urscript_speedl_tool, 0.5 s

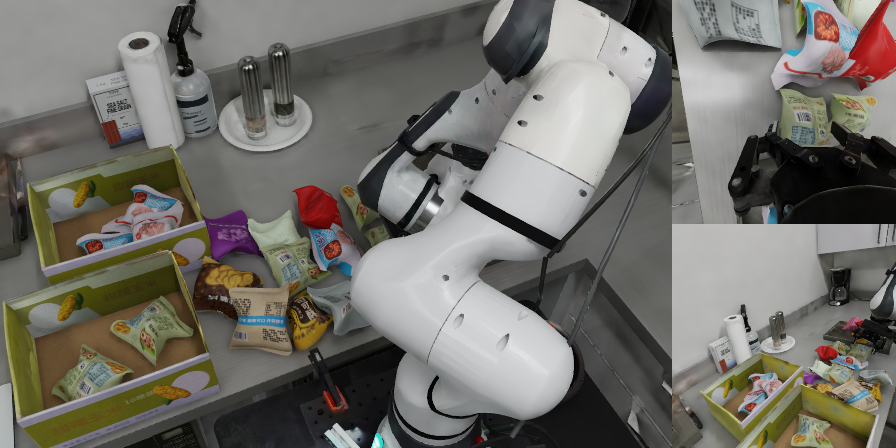R 117 1061 858, -28 93 23, -39 -33 86, 88. Camera 1103, -1 76 65, 100 1 0

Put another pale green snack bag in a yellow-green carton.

speedl(in_tool([0.001, 0.000, 0.009, 0.00, 0.00, 0.00]), a=5)
rq_move(0)
